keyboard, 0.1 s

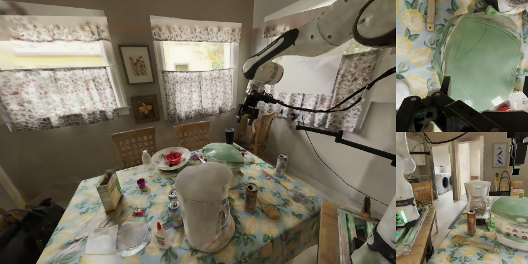R 245 263 753, -31 94 -14, -86 -34 -37, 88. Camera 662, -2 36 93, 100 7 0

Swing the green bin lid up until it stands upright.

> f7 w3 j2
